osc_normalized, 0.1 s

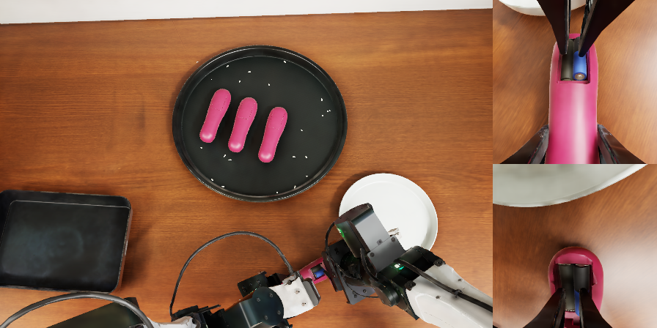R 182 -84 37, 18 37 -91, -87 -37 -32, 10. L 150 -16 29, 47 -60 -64, -87 -45 -21, 31. Camera 29 37 925, 37 3 -93, 0 -100 -3

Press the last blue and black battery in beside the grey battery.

[-0.003, -0.002, -0.003, 0.000, 0.000, 0.000, 0.78, 0.000, 0.000, 0.002, 0.000, 0.000, 0.000, 0.63]
